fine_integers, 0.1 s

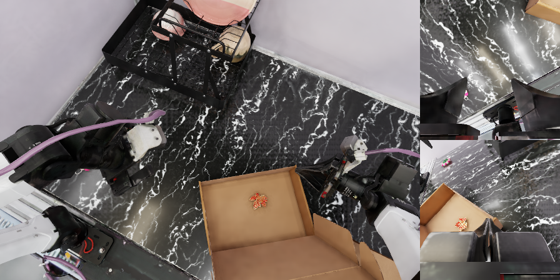R 403 -145 79, 14 97 -20, 92 -20 -34, 0. L 209 226 136, 37 -25 -90, -60 -80 -3, 85. Camera 146 -20 750, 31 17 -94, 45 -89 -1
40296,-14529,7884,-16168,-9685,-9641,0,20880,22649,13614,27962,-9334,6671,8492

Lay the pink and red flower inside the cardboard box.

40182,-14606,6452,-16693,-9542,-9328,0,19351,25805,11062,28147,-9281,5479,8554
